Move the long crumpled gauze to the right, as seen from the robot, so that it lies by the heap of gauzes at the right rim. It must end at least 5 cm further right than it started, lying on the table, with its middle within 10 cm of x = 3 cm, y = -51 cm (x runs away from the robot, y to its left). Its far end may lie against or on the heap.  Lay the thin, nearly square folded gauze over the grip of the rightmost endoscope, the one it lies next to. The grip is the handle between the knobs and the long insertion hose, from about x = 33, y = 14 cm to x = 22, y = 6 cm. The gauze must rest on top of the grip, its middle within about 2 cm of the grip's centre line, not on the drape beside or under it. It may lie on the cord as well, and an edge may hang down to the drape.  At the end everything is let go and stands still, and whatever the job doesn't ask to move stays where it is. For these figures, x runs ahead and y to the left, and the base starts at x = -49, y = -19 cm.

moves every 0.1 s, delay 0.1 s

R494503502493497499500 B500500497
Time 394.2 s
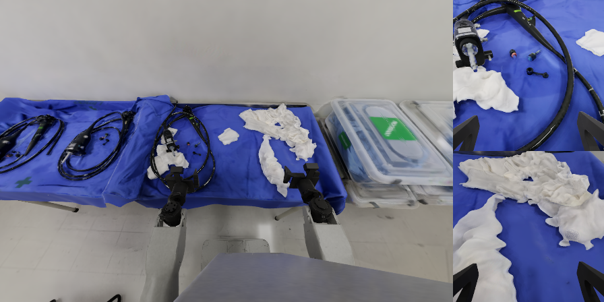C557 R582653325503536593600499497089e572644167 L455656324499537593600501500089e460643165 E500558

R488505504487495499500 L503503499
R486501507485493498500 L503503499
R485496511487493498500 L502502499
R486498510486493497500 L502502499
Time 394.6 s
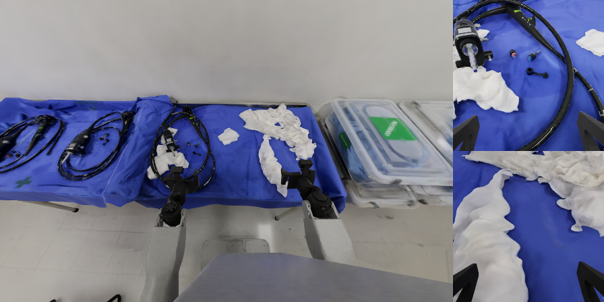C557 R578657325499553585600498503089e575646172 L455656324499537593600501500089e460643165 E500558

R486500509485493497500 L501502499
R489495510493494499500 L501502499
R494497506491495498500
R493502504486495497500e655462561
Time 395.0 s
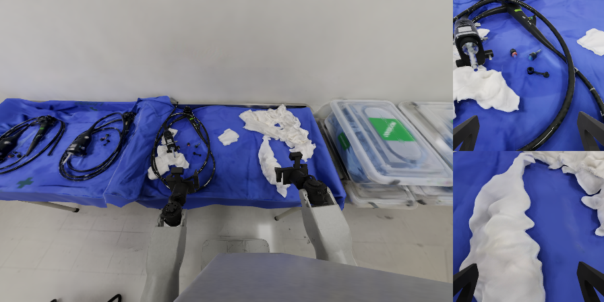C557 R572657329492564576599498511089e586648183 L454657324499537593600501500089e460643165 E500558

R494507500486495496500e652460559
R496511500481493494500e656451577
R496512500478493493500e651444589
R497515498475492493500e640440594
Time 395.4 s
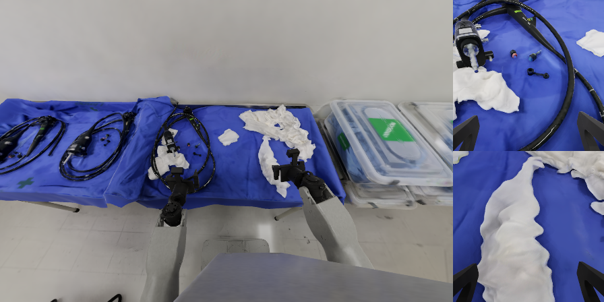C557 R563656332487567573599500517089e600646191 L451657325498537593600501502089e458642165 E500558

R503516496477494492500e626439586
R507517495476494491500e610441583
R510517495476494490500e597441582
R511515496477494490500e585442580
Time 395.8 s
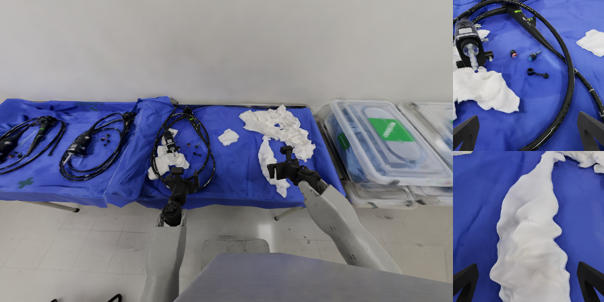C557 R557658332482575564597503524089e621638207 L451657325498537593600501502089e458642165 E500558

R512512498478495490500e572444576
R514508501482496491500e558449565
R516504503488498493500e542460548
R515501503492499494500e528471531
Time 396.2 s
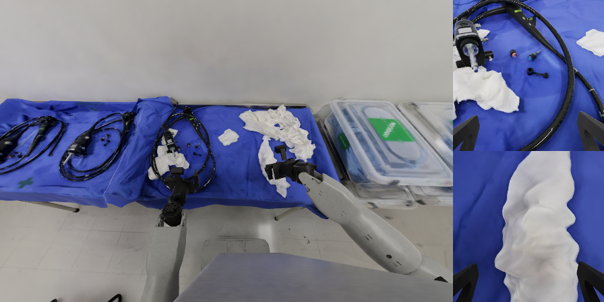C557 R556662331483586549596503529089e635629222 L451657325498537593600501502089e458642165 E500558

R514497506497500496500e516483516
R508495506
R502498501
hold
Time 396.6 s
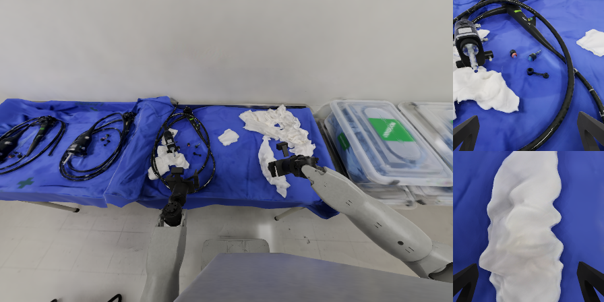C557 R560661333487587548596499528089e640624228 L451657325498537593600501502089e458642165 E500558

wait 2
R494511506
R490521511500501501500
R491521512e498497517
R494514510e506489519
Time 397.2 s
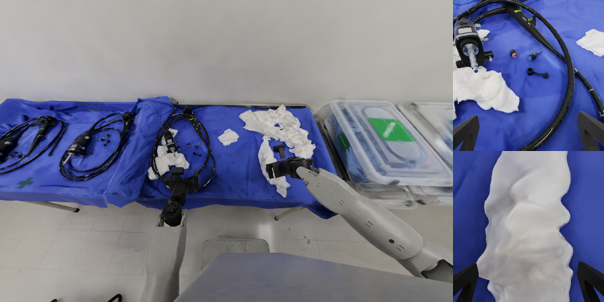C557 R556670334486588546596501528089e639625230 L451657325498537593600501502089e458642165 E500558

R502509510
R507506512
R503506506e508488513
R500507501e510485514
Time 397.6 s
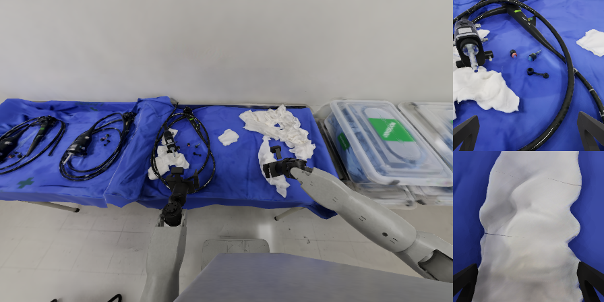C557 R555674335486587546596501528089e640623234 L451657325498537593600501502089e458642165 E500558

R505502505
R508499510502502499500
R503504504
R501506502e506489510
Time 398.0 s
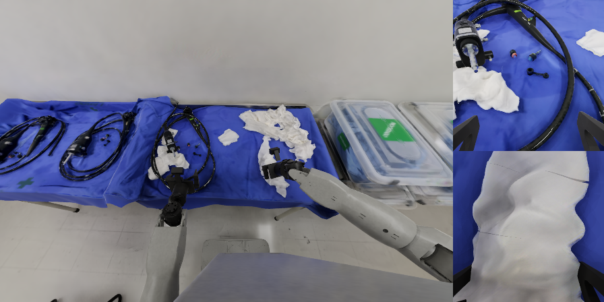C557 R556676336486587547596501527089e642620236 L451657325498537593600501502089e458642165 E500558

R501507501e508487512
R503500504
R506497507501501499460
R502498503500501500460
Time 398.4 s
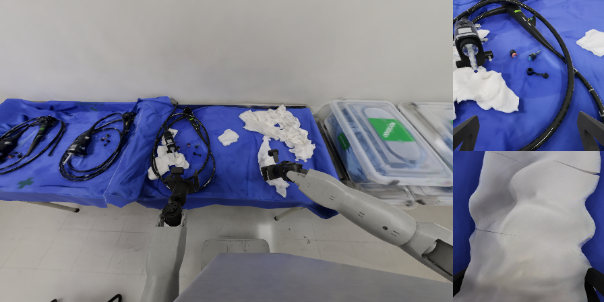C557 R556679336486588546596501528082e643618239 L451657325498537593600501502089e458642165 E500558

R501498502500500500460
R501498502500500500460
R502497502501500499460
R501497502501500500460
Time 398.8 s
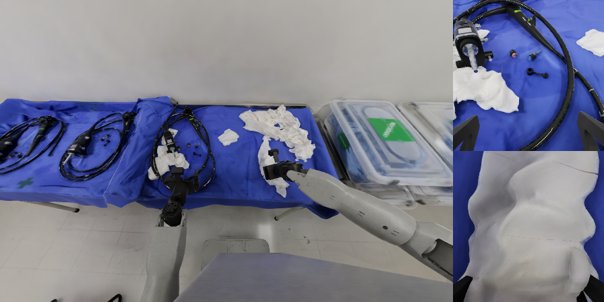C557 R556679336486588546596501528071e643618239 L451657325498537593600501502089e458642165 E500558

hold
hold
hold
R500499500500500500460
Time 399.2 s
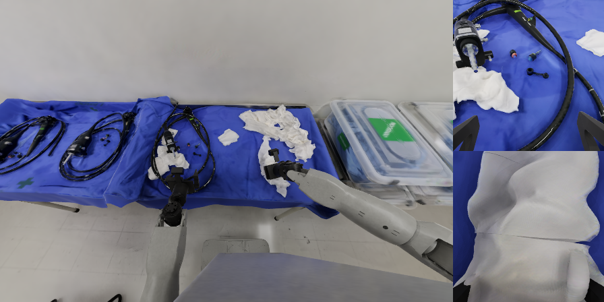C557 R556679336486587547596501527064e643618239 L451657325498537593600501502089e458642165 E500558

R500499500500500500460
R500499500500500500460
hold
hold
R502479500
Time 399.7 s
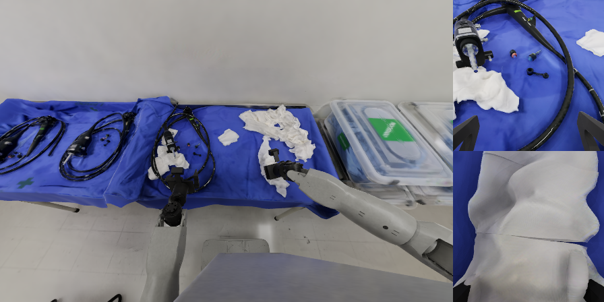C557 R556679336486587547596501527064e644617239 L451657325498537593600501502089e458642165 E500558

R504459500
R509445501
R512445502e522468510
R526459498500495499490e533454504
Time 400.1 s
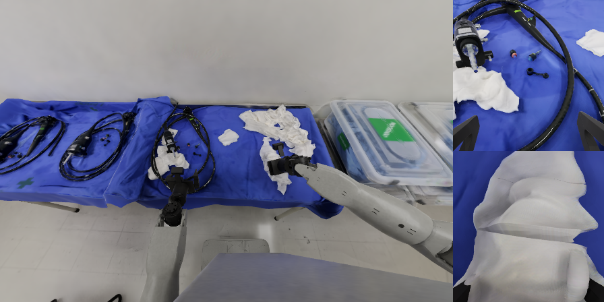C557 R559662336486587546596502527064e649610240 L451657325498537593600501502089e458642165 E500558

R540466499501491499490
R550479500501490498490e538443487
R552491498500490497490e534446484
R545497496500491497490e526454486
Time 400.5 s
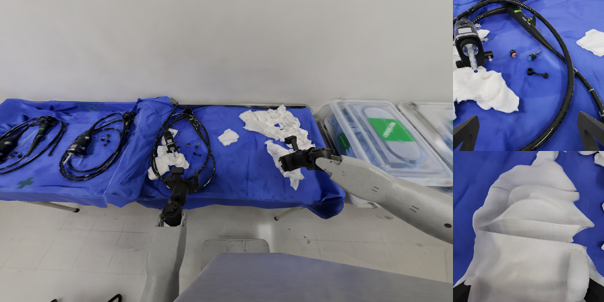C557 R569654335479587545592502538064e659596239 L451657325498537593600501502089e458642165 E500558

R546501500501491497490
R544506499500490498490
R538508498499492498490
R531517499500496498490
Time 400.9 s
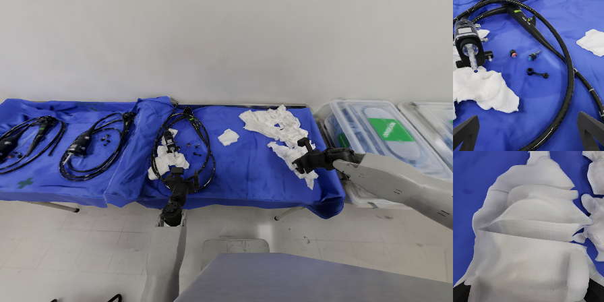C557 R585656334474588541585500553064e667582233 L451657325498537593600501502089e458642165 E500558

R522526501
R511522498
R503522496
R499522498
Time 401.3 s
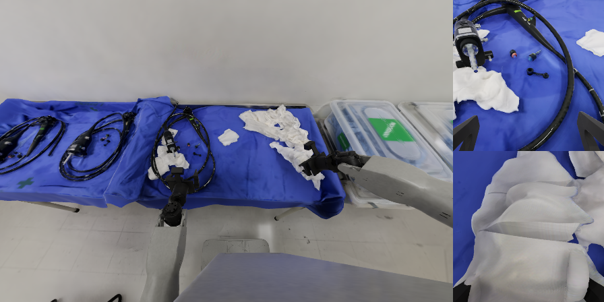C557 R592663335475587542585498553064e668580231 L451657325498537593600501502089e458642165 E500558

R496523499
R499517497
R499514497
R499512498
